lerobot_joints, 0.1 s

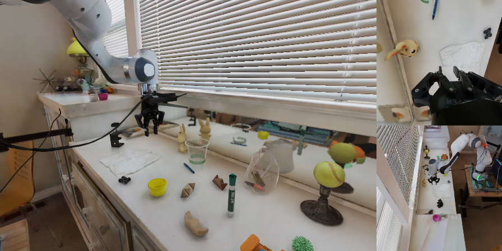R joints 12 28 14 -100 -9 126 -61, 597 272 110, -2 -1 -100, -100 -3 2, 42. Camera 200 -439 366, 63 73 -27, 75 -66 -2
{"j1.pos": 12.3, "j2.pos": 27.8, "j3.pos": 13.9, "j4.pos": -99.8, "j5.pos": -9.2, "j6.pos": 126.3, "j7.pos": -60.5, "grip.pos": 48}

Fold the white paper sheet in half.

{"j1.pos": 12.4, "j2.pos": 29.5, "j3.pos": 14.1, "j4.pos": -97.6, "j5.pos": -9.7, "j6.pos": 126.8, "j7.pos": -62.3, "grip.pos": 48}
